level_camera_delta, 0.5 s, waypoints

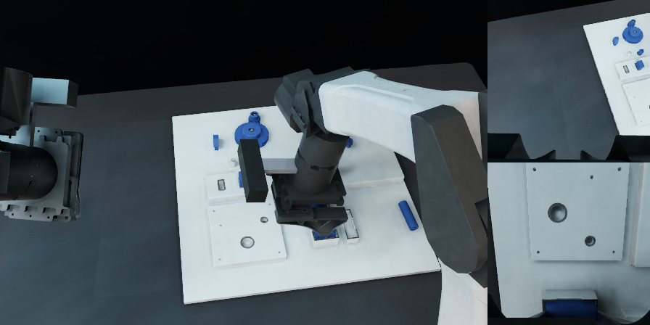R 110 667 461, -17 99 -3, -14 0 99, 55. L -232 530 378, 7 79 61, 99 0 -11, 30. Camera 708, -1 76 65, 100 2 0

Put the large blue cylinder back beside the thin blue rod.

R522441501506500502489 L500500500500500500499
